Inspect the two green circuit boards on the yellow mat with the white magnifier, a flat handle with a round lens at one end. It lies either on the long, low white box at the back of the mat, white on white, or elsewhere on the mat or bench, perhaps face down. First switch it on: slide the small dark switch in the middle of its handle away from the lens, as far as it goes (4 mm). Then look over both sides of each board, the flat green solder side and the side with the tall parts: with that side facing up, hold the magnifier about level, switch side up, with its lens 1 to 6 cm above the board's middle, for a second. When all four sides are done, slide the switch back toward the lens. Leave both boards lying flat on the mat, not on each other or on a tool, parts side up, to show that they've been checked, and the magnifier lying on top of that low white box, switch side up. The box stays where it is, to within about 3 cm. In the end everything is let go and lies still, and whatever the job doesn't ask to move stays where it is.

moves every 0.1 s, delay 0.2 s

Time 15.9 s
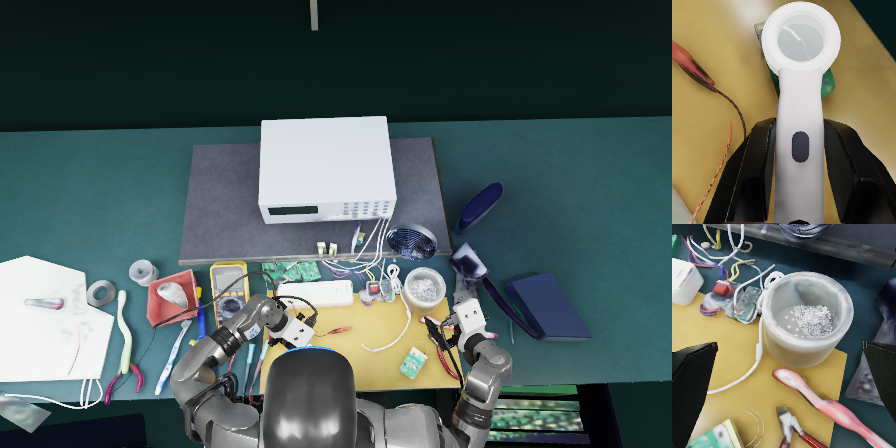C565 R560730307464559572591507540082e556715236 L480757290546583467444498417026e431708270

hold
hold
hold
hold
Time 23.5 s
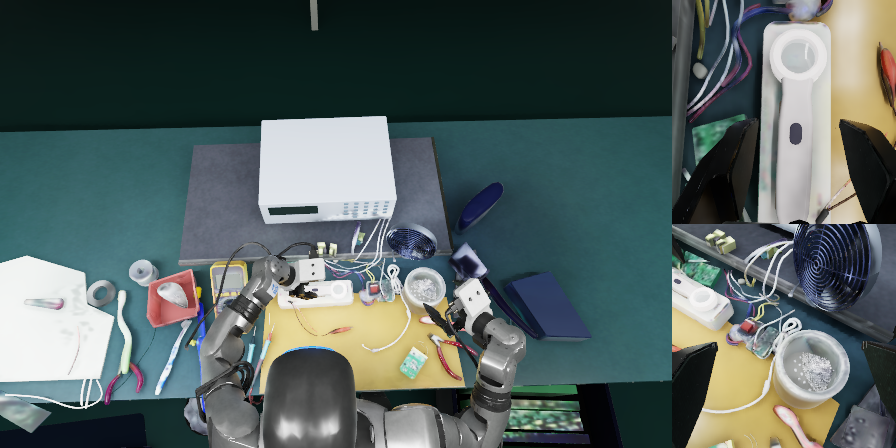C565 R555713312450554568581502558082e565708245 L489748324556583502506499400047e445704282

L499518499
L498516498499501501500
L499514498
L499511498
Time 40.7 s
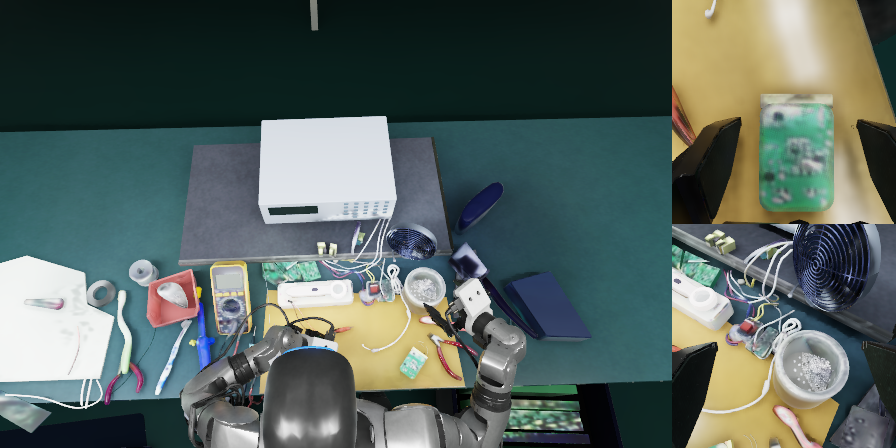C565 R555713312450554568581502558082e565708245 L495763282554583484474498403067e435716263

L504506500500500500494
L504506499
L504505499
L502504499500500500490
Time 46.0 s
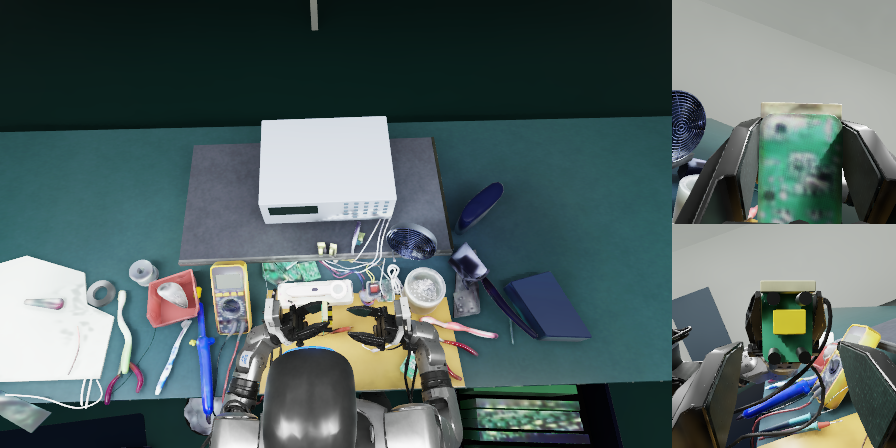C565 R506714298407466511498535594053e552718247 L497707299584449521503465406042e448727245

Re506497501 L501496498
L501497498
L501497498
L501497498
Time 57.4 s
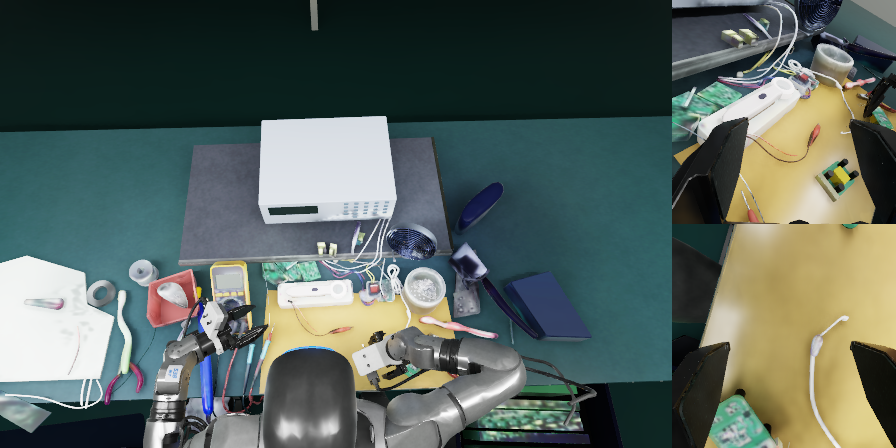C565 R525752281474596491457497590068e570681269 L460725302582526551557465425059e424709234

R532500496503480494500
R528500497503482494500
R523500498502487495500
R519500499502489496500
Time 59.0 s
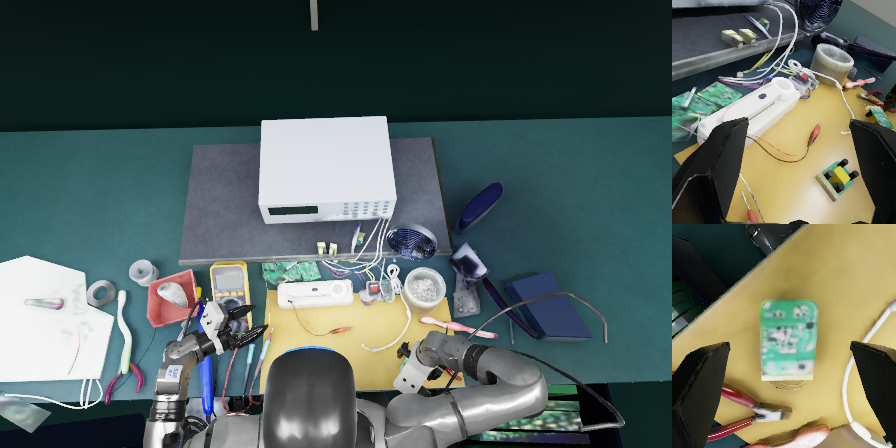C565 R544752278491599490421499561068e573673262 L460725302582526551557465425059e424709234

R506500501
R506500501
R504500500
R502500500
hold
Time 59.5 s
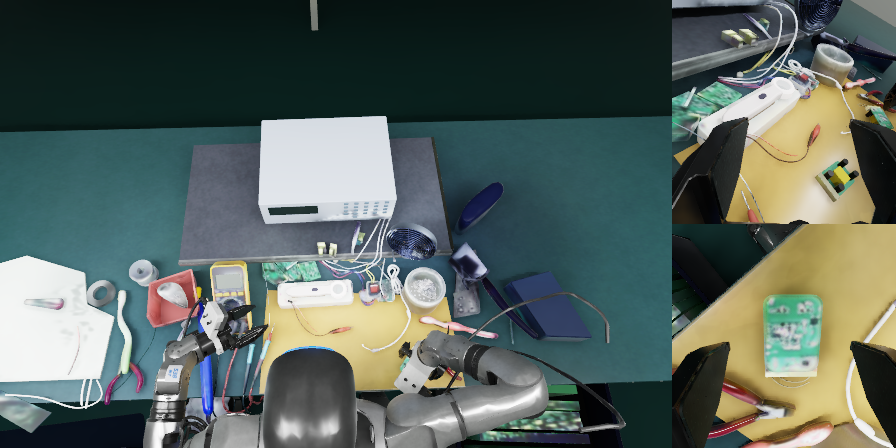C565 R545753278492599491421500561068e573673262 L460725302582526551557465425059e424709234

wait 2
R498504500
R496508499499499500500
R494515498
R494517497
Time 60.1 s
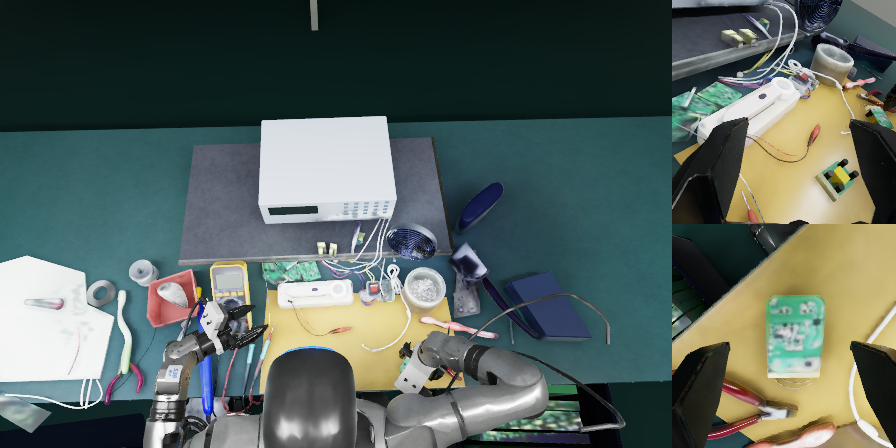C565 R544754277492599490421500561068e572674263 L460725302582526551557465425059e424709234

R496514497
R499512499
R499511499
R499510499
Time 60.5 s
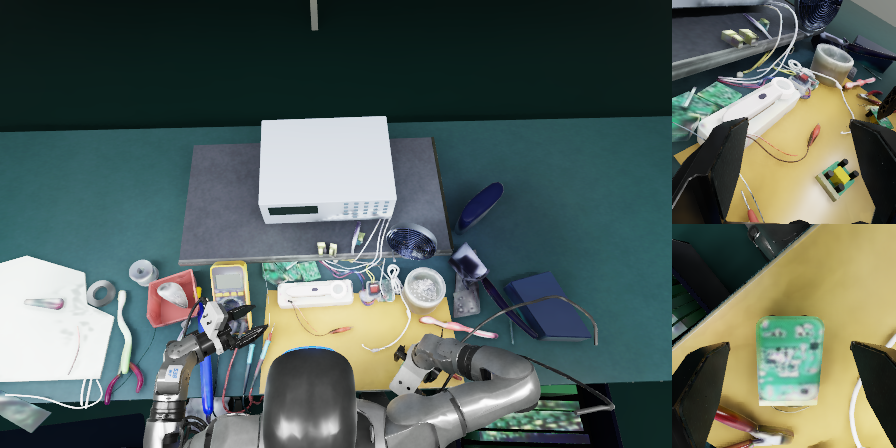C565 R543759276492599489421500561068e572678265 L460725302582526551557465425059e424709234

R500509499
R500507499
R500507499500500499489
R499507499500500499489
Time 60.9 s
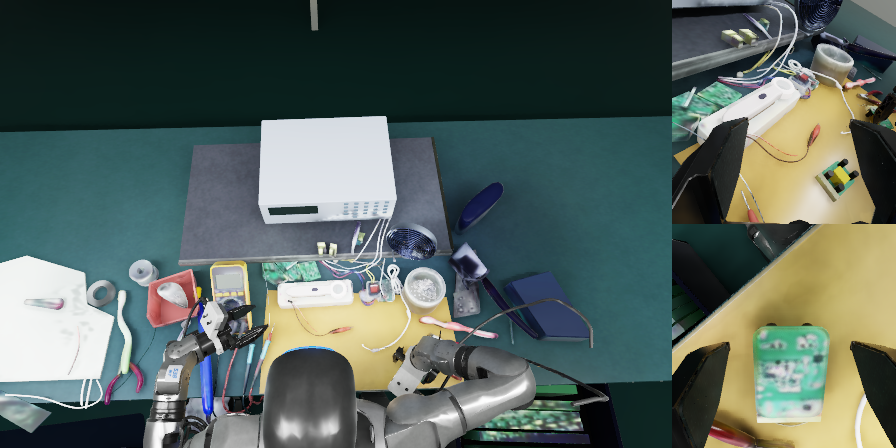C565 R542762276492599490421500561068e571681266 L460725302582526551557465425059e424709234

R499507498500500500494
R500504499500500500489
R500502499500500500490
R499501499499499500494
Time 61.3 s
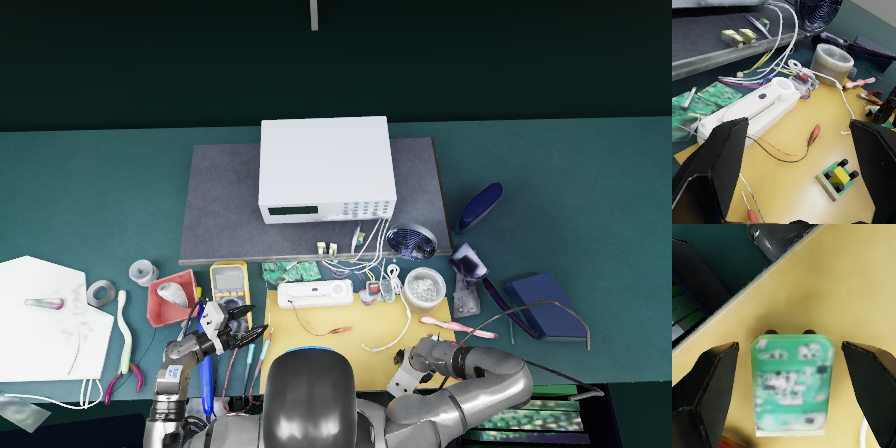C565 R542764276493599490421501562053e571682266 L460725302582526551557465425059e424709234

hold
hold
hold
R498500499500500500460
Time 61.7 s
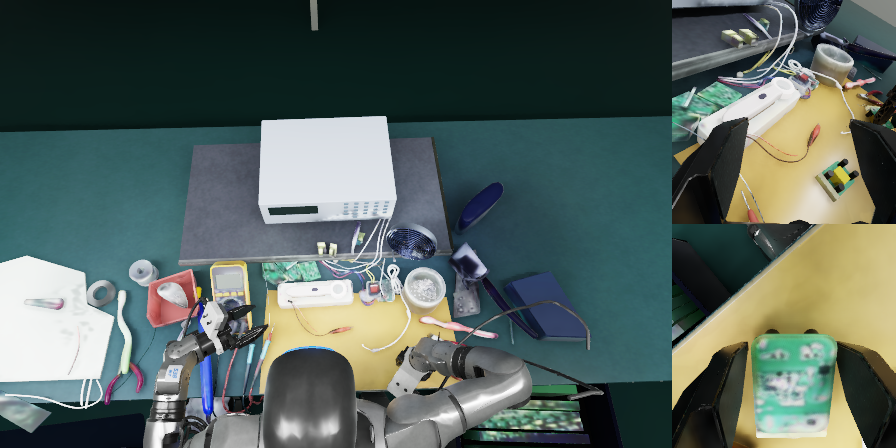C565 R542764276493599490421501561048e571683266 L460725302582526551557465425059e424709234

R499500500500500500460
R500500500500500500460
R500500500500500500460
R500500500500500500460
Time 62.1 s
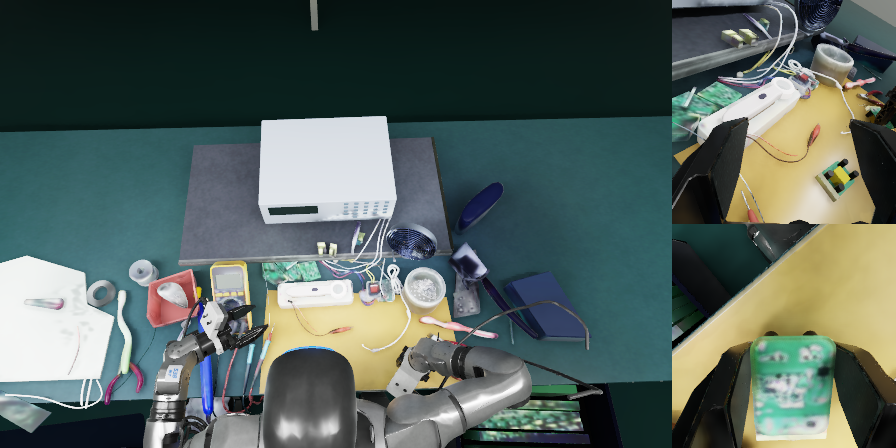C565 R542764276493599490421501561041e571683266 L460725302582526551557465425059e424709234

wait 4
R500494500 L503499499502502499500
R500489500 L506497499503504498500
R496478501499501502490 L513493498507508496494
R491471502498502505490 L517492497509512495494
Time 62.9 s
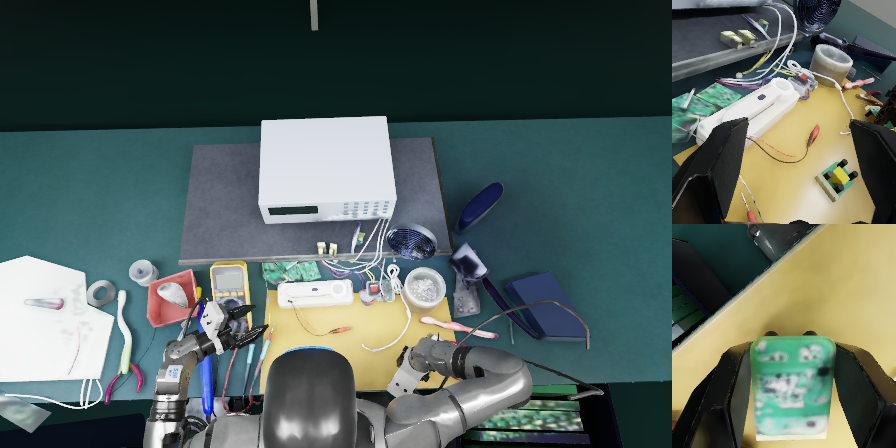C565 R542763276493599490421501561041e571681266 L461724302584524549555466424059e424710235

R481467504495504510490 L521490496511514493495
R473468505493506514490 L522490494512516493500
R468471507491508518490 L522489493512516493500
R467473507491509519490 L522489493513516493500
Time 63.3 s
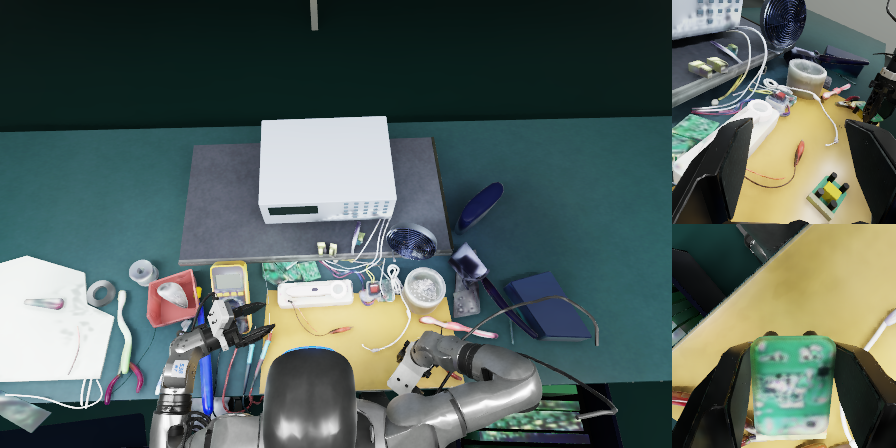C565 R538752278485598486423497564041e572676265 L468720301592511538539473412053e425712238

R468475509491509520490 L523489492513516493500
R469475510491509520490 L523490492513517493500
R470476511491509520490 L522491492512516494500
R471476511491509520490 L520492492511515494500
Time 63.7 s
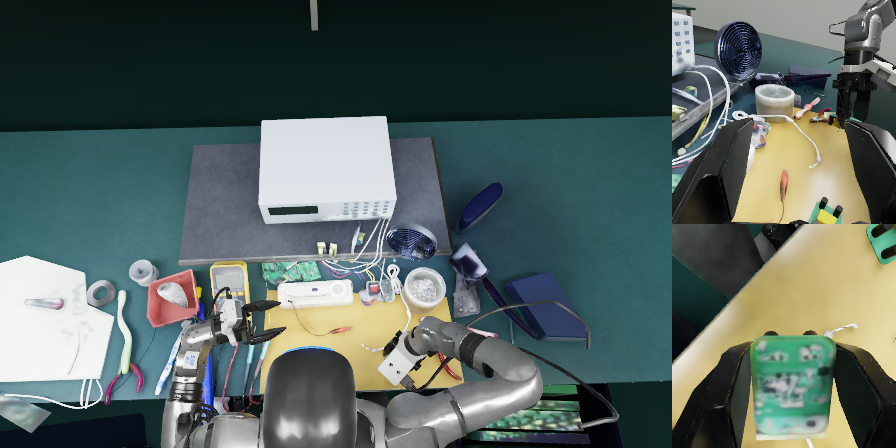C565 R528744280462590477432490572041e571674266 L475715299598497520519486403053e428716244

R472477511492509520490 L516494492508512495500
R473477512492509521490 L512496494506509497500
R475477513492509521490 L507499496503505499500
R476477513492509521490 L504500498501503499500
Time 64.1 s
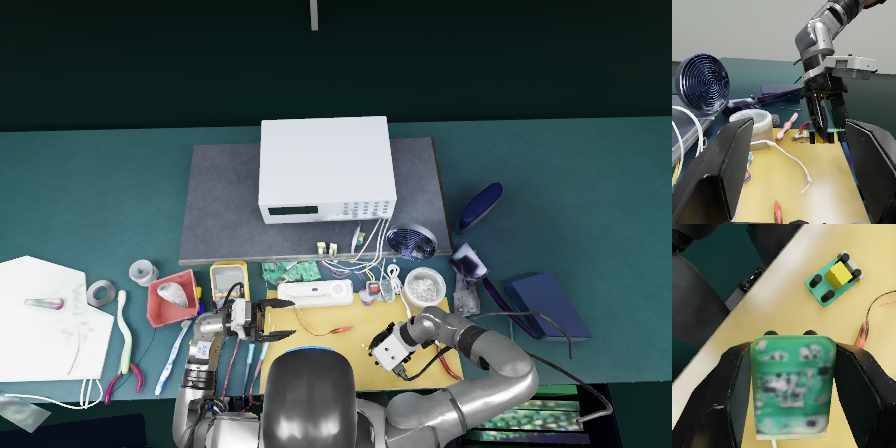C565 R518737282441576472442485580041e571676268 L481712297599490505504497400053e431718249

R478476513493509521490 L503501499
R478476513493509521490 L503500499e495496502
R479476514493509521490 L502500499e494495501
R480476515493508521490e498517501 L502499499
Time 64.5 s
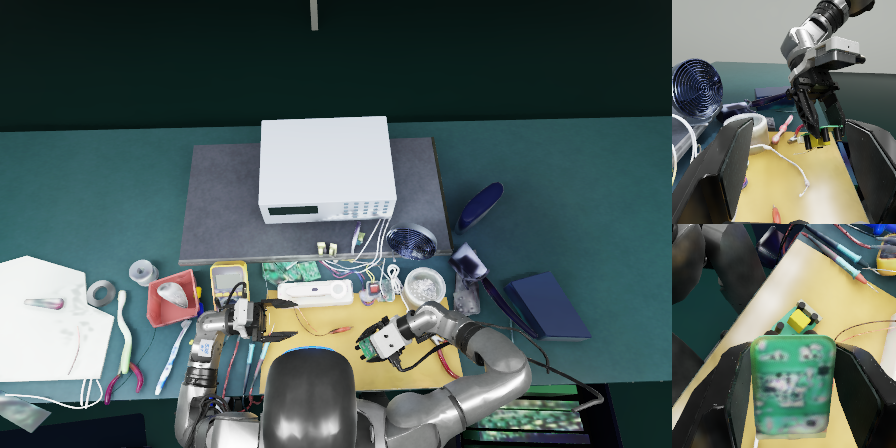C565 R511731285423557471454483587041e570681269 L481712296599490502502498400053e431718249

R482476515493508521490e497518500
R483475516493509521490
R484474517494509521490
R485475516493509521490
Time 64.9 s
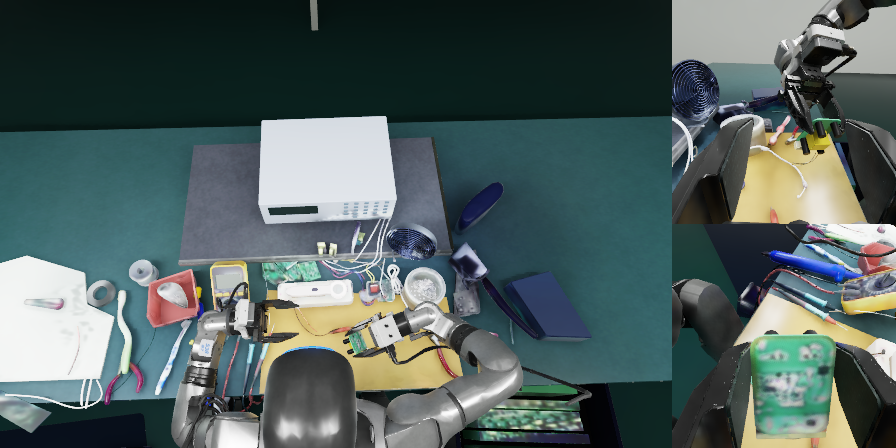C565 R505724287410533473466484593041e568686270 L482712296599489501501498400053e430717250

R486475515494509521490
R487475515493509521490
R488475515493509521490 Le494495501
R488476516493508521490 Le494494501
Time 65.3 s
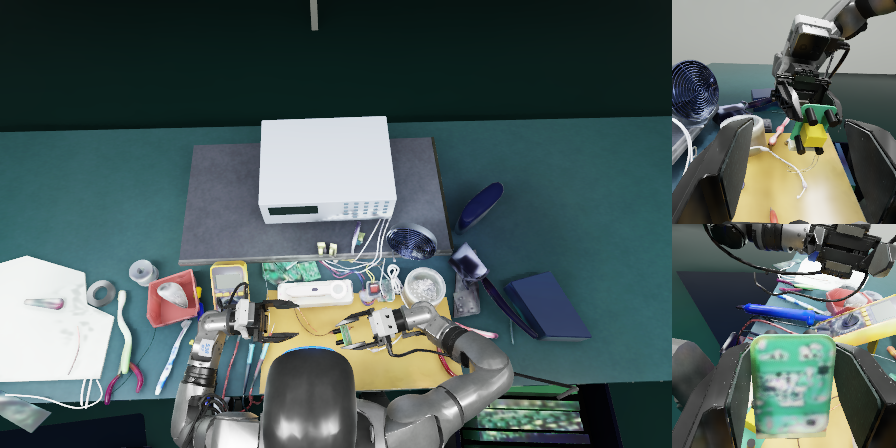C565 R499718291403509479478488597041e566692270 L482712296599489501501498400053e430717250

R490477515494508520490
R492479514495508518490
R495483512496507514490
R496485511497505512490
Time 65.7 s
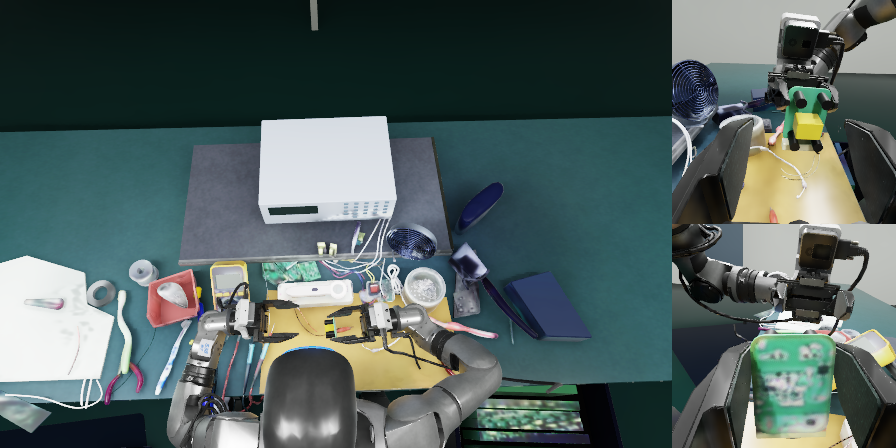C565 R495712294402484488488495599041e564697271 L482712296599489501501498400053e429716250

R497486510498505510490
R497487508498504509490
R498489507498504508490e497509496
R498489506499503508490e496509496
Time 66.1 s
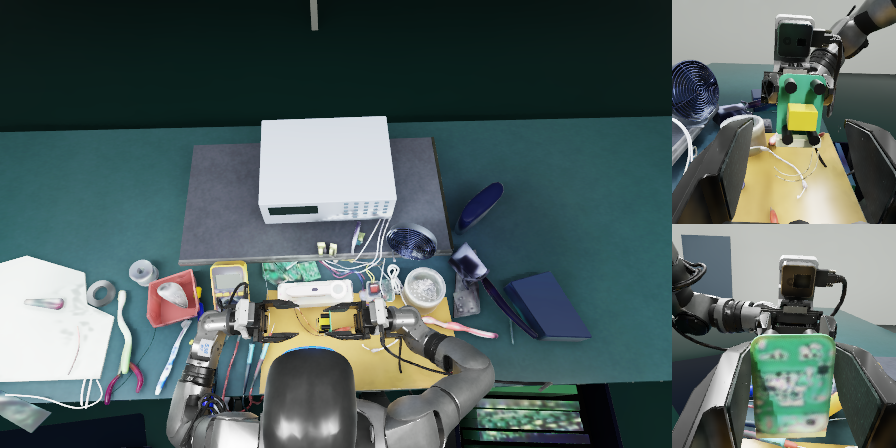C565 R494709296404473493493499600041e562701270 L482712296599489501501498400053e429716250

R498489507499503507490
R497489506499503507490
R498492506499503506490
R500493505500502504490 Le496496501
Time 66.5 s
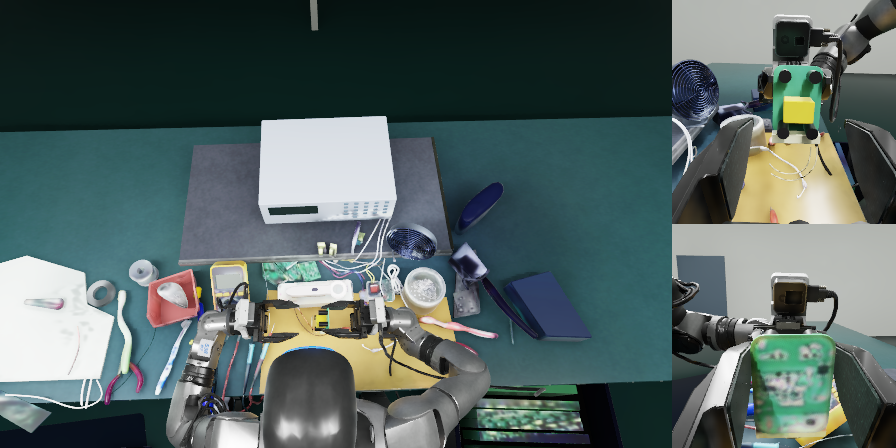C565 R492706297406466496495501600041e560703269 L482712296599489501501498400053e428715250

R501494504501502502490 Le496496501
R502495504
R501495503
R501495503
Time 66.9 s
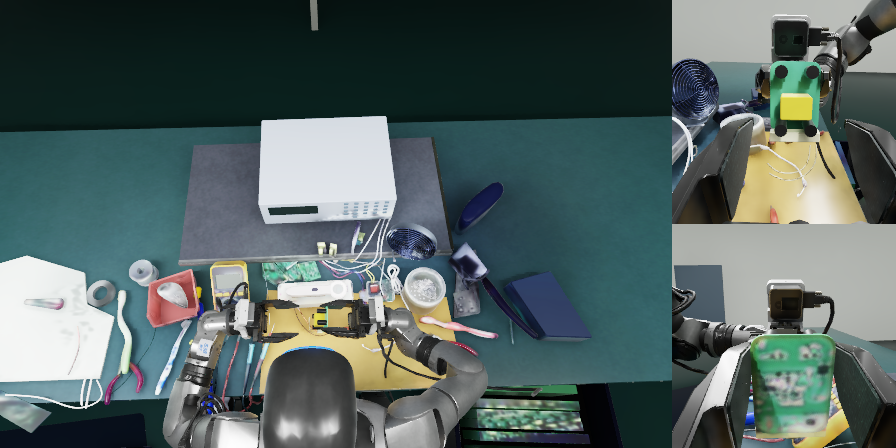C565 R492706298407464498496503600041e560704269 L482712296599489501501498400053e428714250

R501496502
R501497501
R500498501
hold
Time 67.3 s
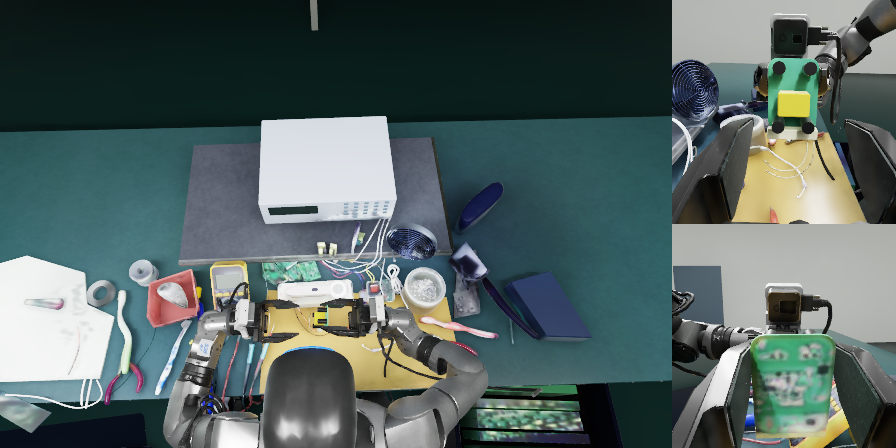C565 R492705298407463498497501600041e560704269 L482712296599489501501498400053e428715250

hold
hold
L504499501501500501489
L509498502501500501489
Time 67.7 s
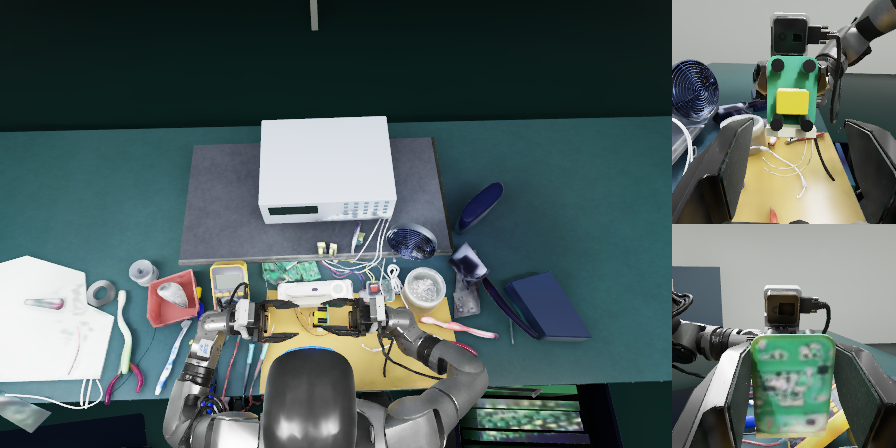C565 R492705298407463498497501600041e560704269 L482712296599489501501498400053e428715250

L516498502502501501492
L519498501
L517499501
L514500500
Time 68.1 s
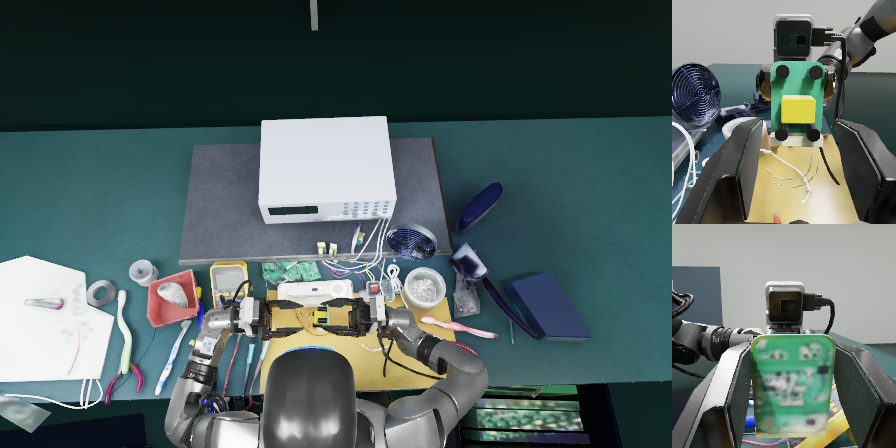C565 R492705298407463498497501600041e560704269 L486711297599489501501500400041e428715252

L513500499
L512499498
L510499498
L508499499
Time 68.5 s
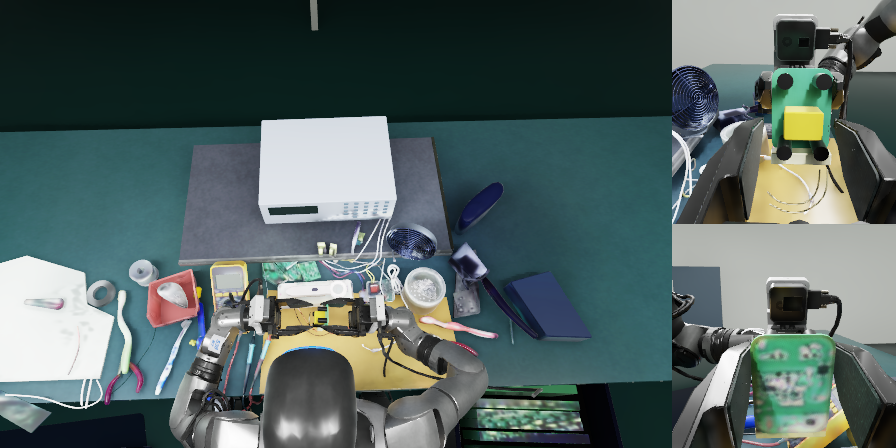C565 R492705298407463498497501600041e560704269 L490710298599489501501499400041e430716253

L508500499
L508499499
L509499498
L507500498
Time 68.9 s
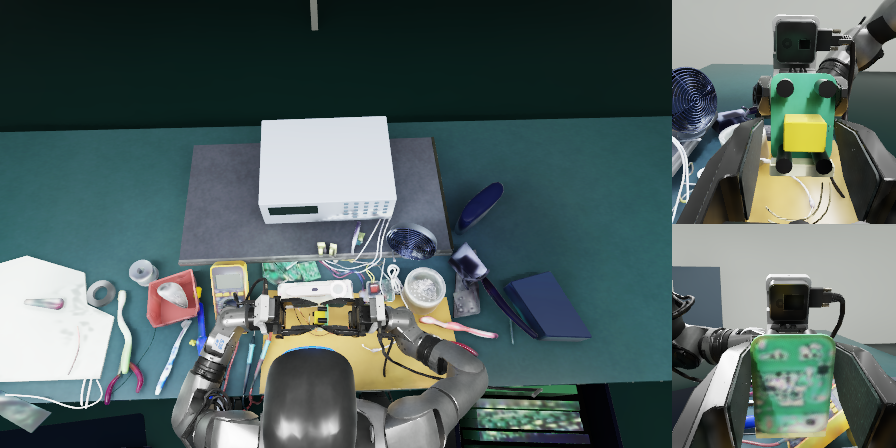C565 R492705298407463498497501600041e560704269 L492710298599489501501499400041e431716254

L504500498501501500488
L502500499501501500488
L502500499501501500493
hold
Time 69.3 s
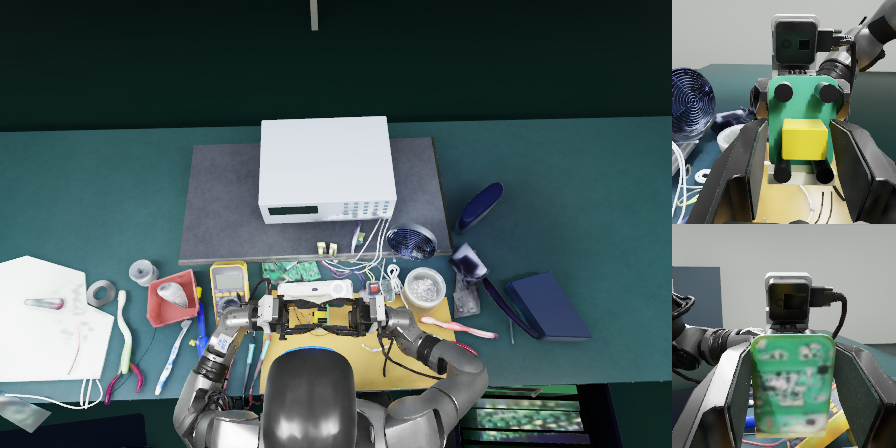C565 R492705298407463498497501600041e560704269 L493710298599489501501500400030e431717254

hold
hold
L500500499500500500471
L500499500500500500471
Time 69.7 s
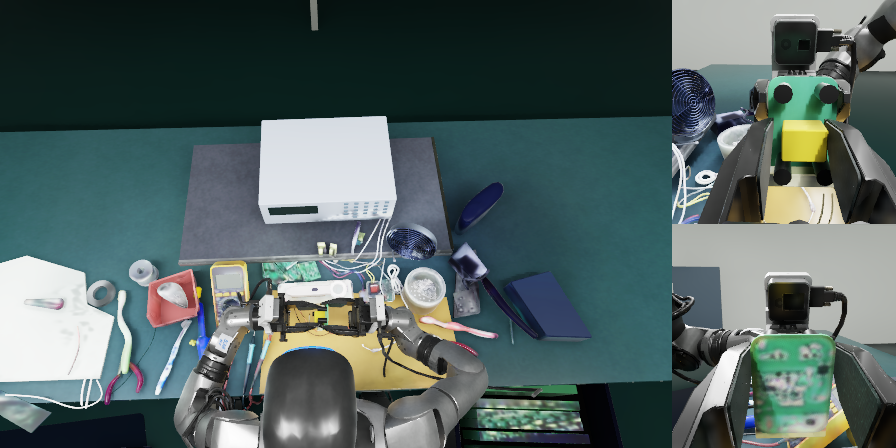C565 R492705298407463498498501600041e560704269 L494710298599489501501500400029e431717254

L500499500500500500477
L500500500500500500477
L500500500500500500477
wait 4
R500500500500500500520
R500500500500500500520
R500500500500500500517
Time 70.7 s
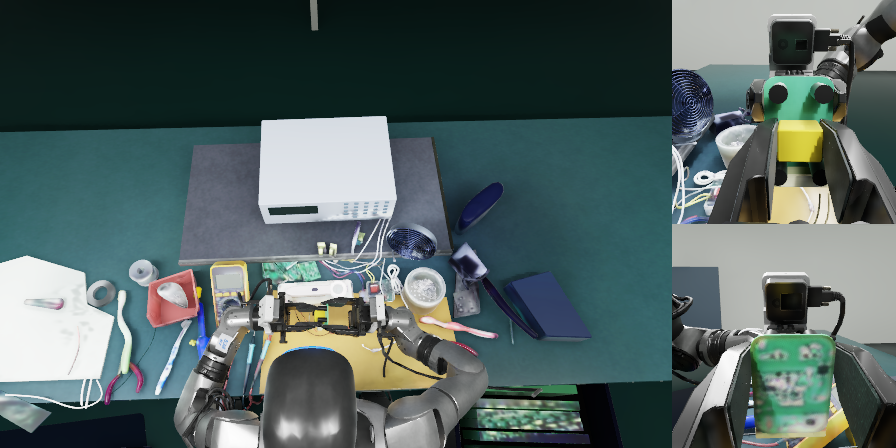C565 R492705299407463499498501600043e560704269 L494710297599489500500500400024e431717254

hold
hold
hold
hold
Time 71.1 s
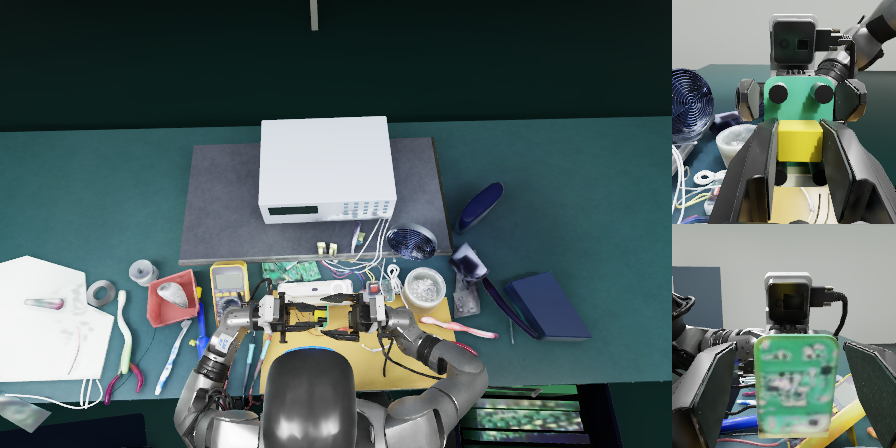C565 R492705298407463498497501600060e560704269 L494710297599490500500500400024e431717254

R505502500 L496500500
R510504500 L492502500
R520509503499502498500 L493507499499499505490
R528512505498504496500 L496513499498499509490
R532513508495507492500 L509519497498500516490
R532512510493510489500 L520524496497501520490
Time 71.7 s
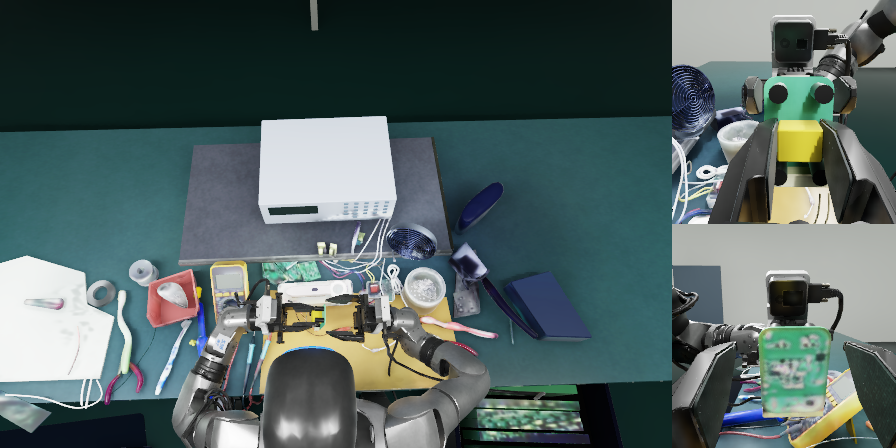C565 R498707299406465499498502600060e562702267 L492712297600494501501500400024e430716255

R530511511491511487500 L526527494497501522490
R528510511490512486500 L526530493497501523490
R528511510489512486500 L525532492497500523490
R528512508489512486500 L525532491497500524490
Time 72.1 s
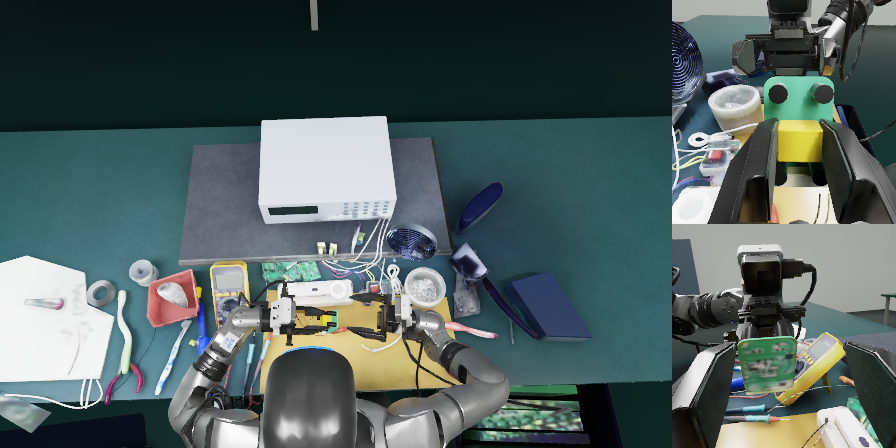C565 R509711302403481513512510599060e568695264 L499720296598518500500498400024e430714258

R528512507489512486500 L524533489497500524490
R529512507489513485500 L522534489498500524490
R529511506489513485500 L520536488498500524490
R529512505489513485500 L519536488499500524490
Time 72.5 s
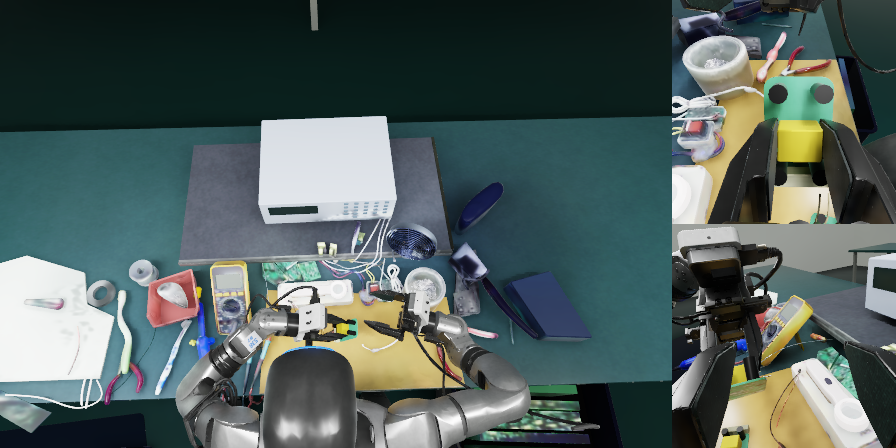C565 R519714306404501529528517594060e572686260 L508729293590544498500496400024e435714265

R530511504489513485500 L517536487499500525490
R531511503489514484500 L514536487500499525490
R531511502489514484500 L512535486501499525490
R531511500489514485500 L510537487501499526490
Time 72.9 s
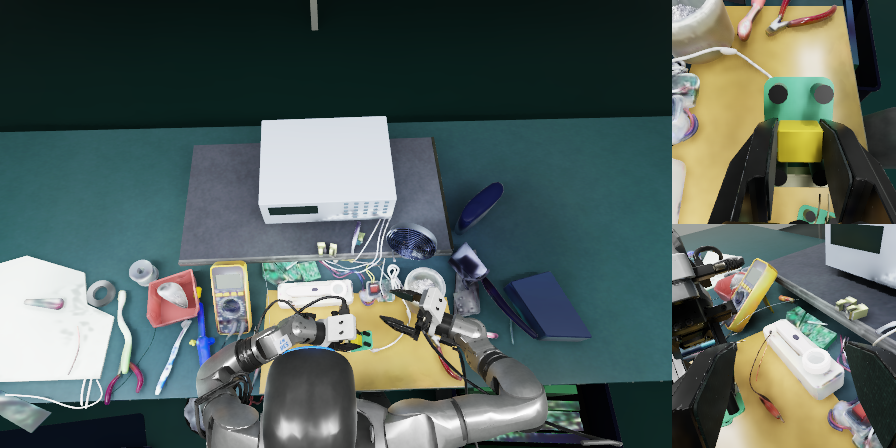C565 R529717308412523542546519587060e574676257 L516740288575566497500495400024e445715272

R532510499489515485500 L509536487502499526490
R531509499490514486500 L506534488502499525490
R522507498493510490500 L501525493502499518490
R520507498493509491500 L499522496502499514490
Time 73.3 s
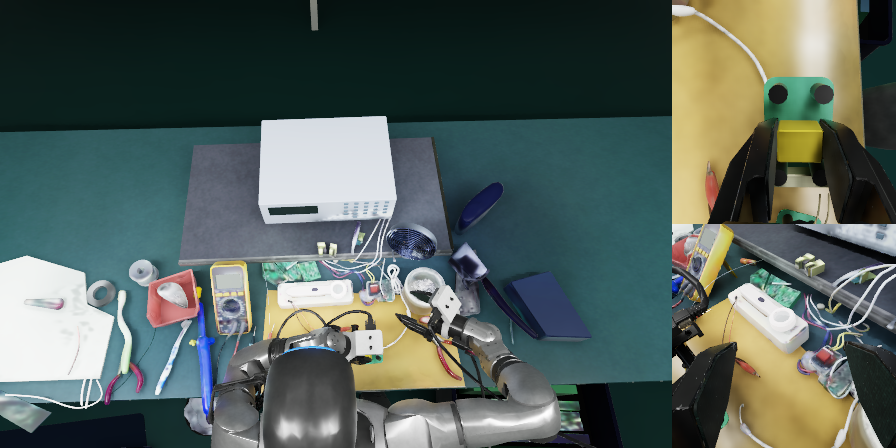C565 R539719308425542551562518576060e574668254 L521751282554584497501496400024e458716275

R520506498494509491500 L501520496502499512490
R521506498494509491500 L504518495502499511490
R516505498496507494500 L501513498502499508490
R514505498496506495500 L499512500502499505490
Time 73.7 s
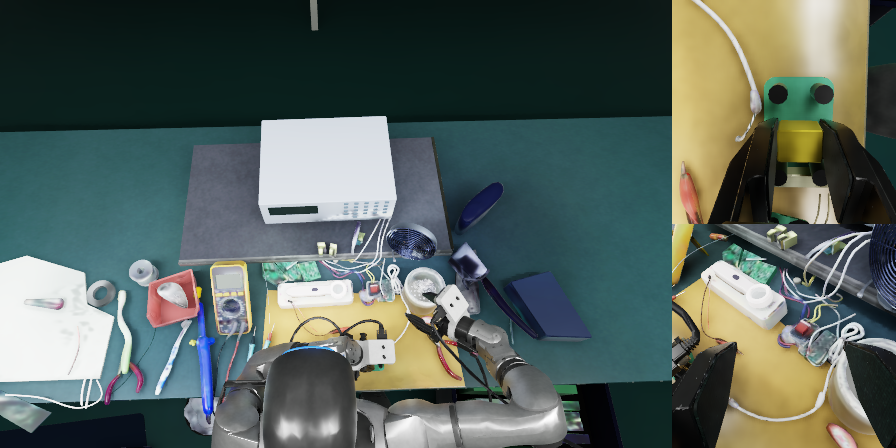C565 R544720308434552554570516570060e573663253 L522757280541591499502498400024e466717274

R512504498496505495500 L499511499501500503490
R512504498496505495500 L501510498
R511503499498504496500 L502508498501501502490
R509501500499503497500 L502505498
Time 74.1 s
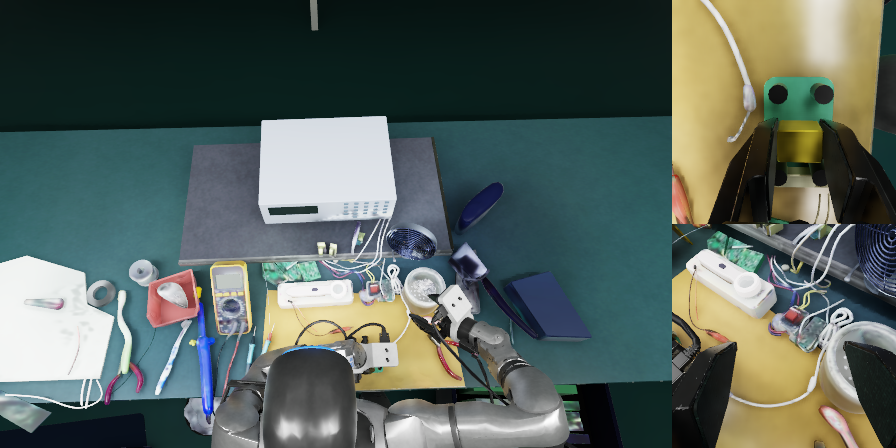C565 R546721307439557555573515566060e572661252 L521761280537593500503499400024e468717274

R508501500499503498500 L502505499
R508501500499502498500 L502506500
R507501500 L501506500
R507501500 L501505499
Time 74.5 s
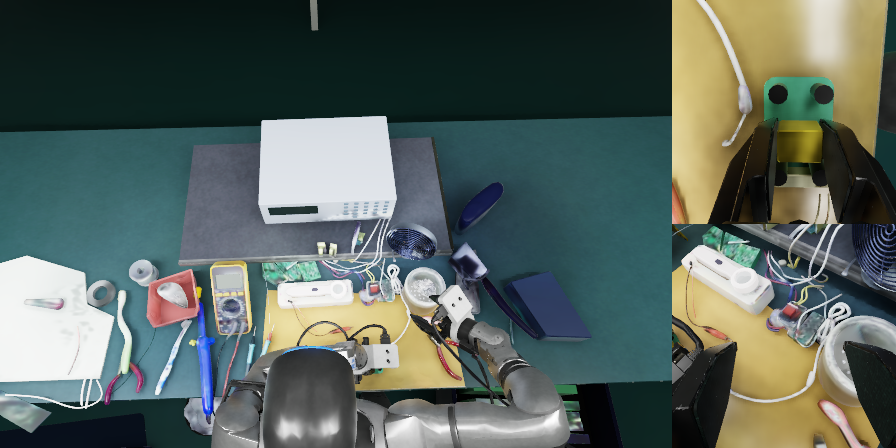C565 R546721307440558555574515565060e572660252 L521762280535594500503499400024e468717273

R505501500 L501504499
R504501499 L500504499
R502501499 L500503500
hold
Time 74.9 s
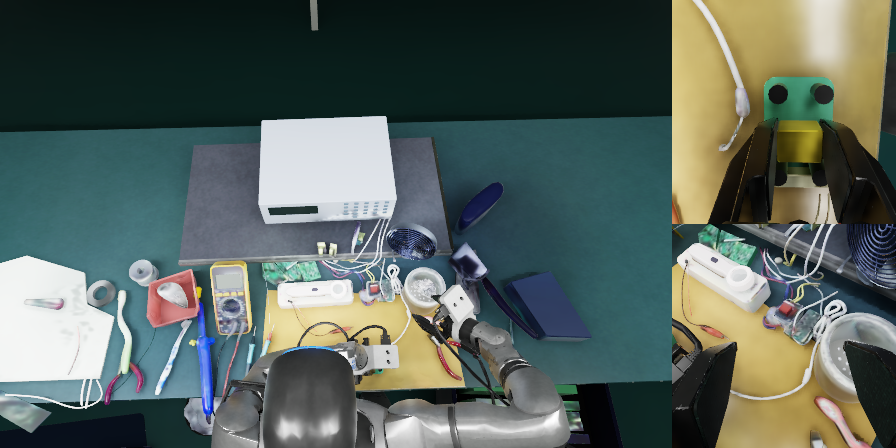C565 R547721307441559556575514564060e572660252 L522763280536593500502499400024e468717273

hold
hold
hold
hold
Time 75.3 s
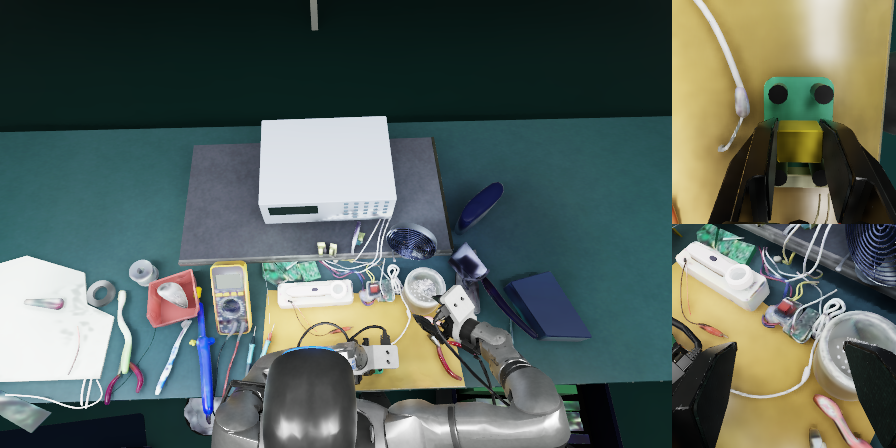C565 R548721307441559555575514564060e572660252 L521764280535594500502499400024e468717273

hold
hold
L501499499500500500525
L501499500500500500525
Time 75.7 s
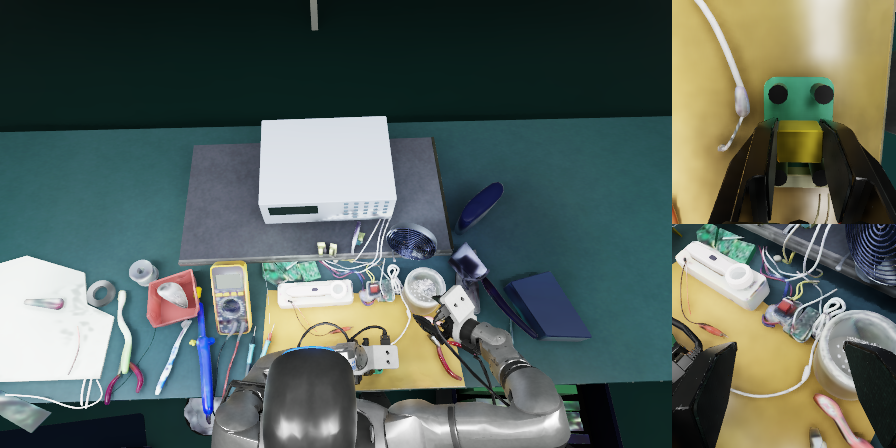C565 R548721307441559555575515564060e572660252 L521764280535594500502500400024e468717273

L500500500500500500521
hold
hold
hold
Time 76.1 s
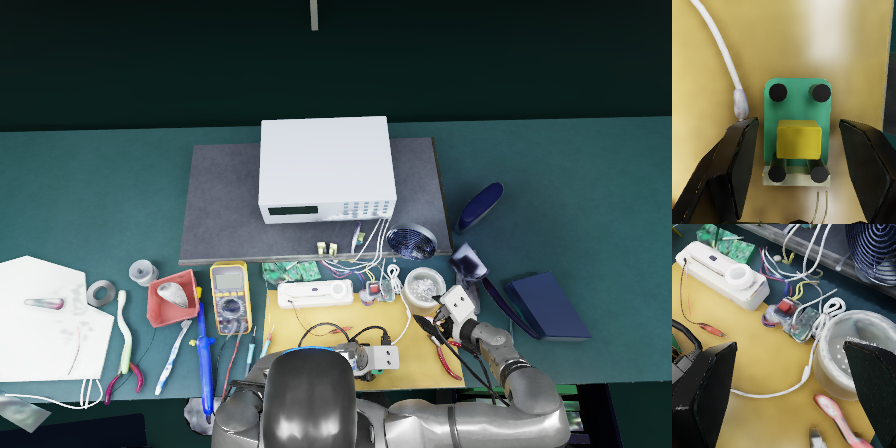C565 R548721307441559555575515564060e572660252 L522764280535594500502500400048e469717273

hold
L499495500
L499489500
L497478502
L496469503499500499500
L492467514499501496500
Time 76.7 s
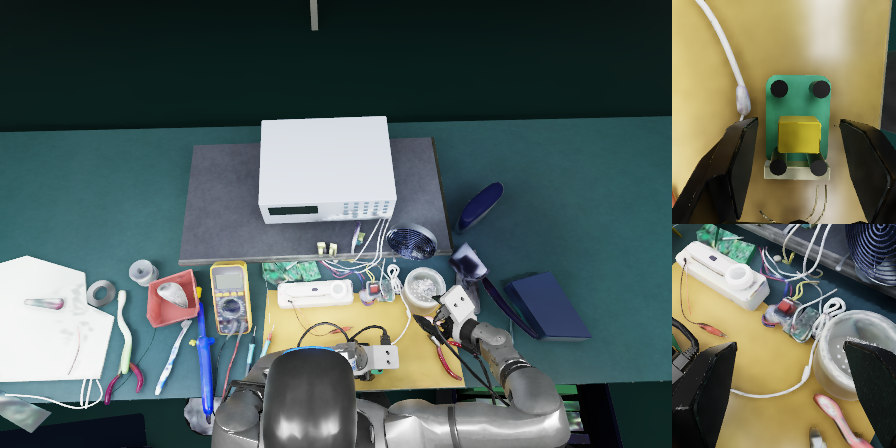C565 R548721307441559555575515564060e572660252 L521761281535594502503501400048e468716274

L487470525498501494500
L484479532498500493500
L488485531498501491500
L487489532498501491500
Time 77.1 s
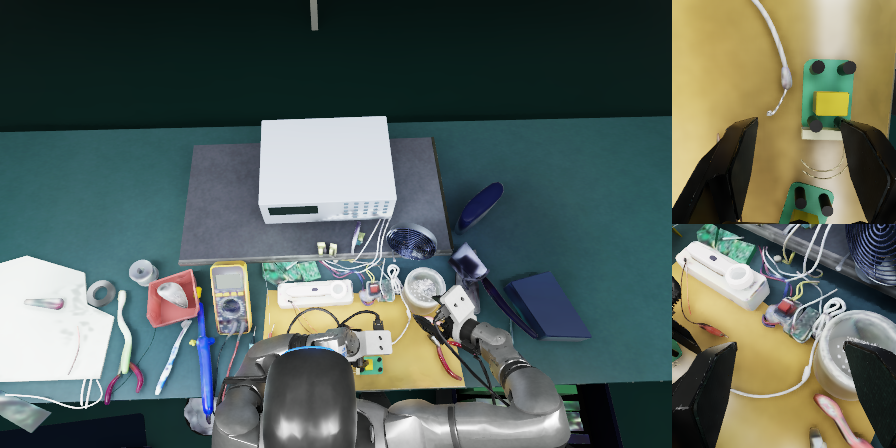C565 R548721307441559555575515564060e572660252 L516751289538592502503501400048e463712280

L493492521499501494500
L491494521499501495500
L486495526499500495500
L479495535500499494500
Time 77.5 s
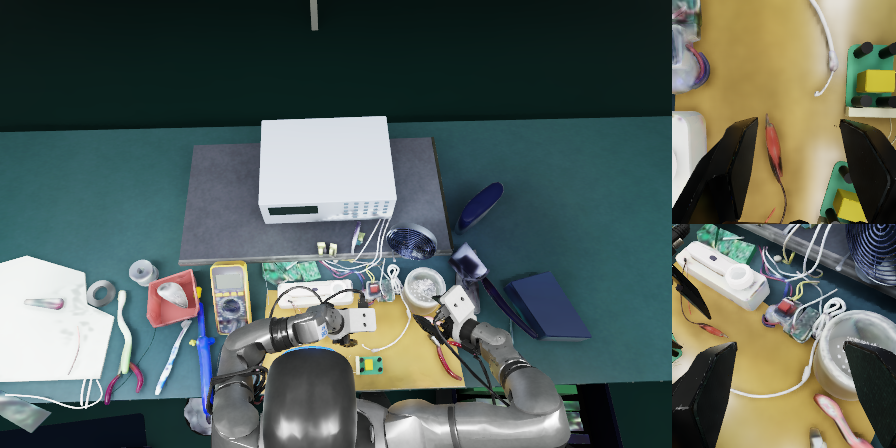C565 R548721307441559555575515564060e572660252 L511749297545589499502497400048e453706283

L488495524501499495500
L487494525502499496500
L482493529502499496500
L475493536502499496500
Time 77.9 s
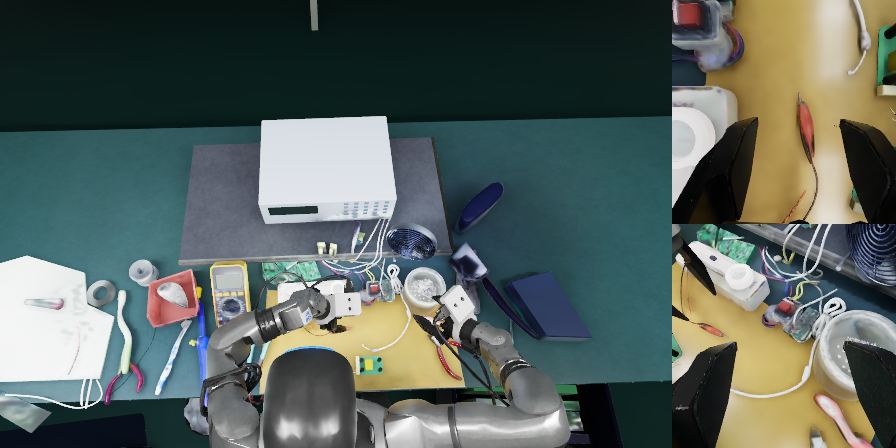C565 R548721307441559555575515564060e572660252 L505749305549587498503496400048e447703284

L483494526502499497500
L485494523502499497500
L485493522502499497500
L482492524502498497500
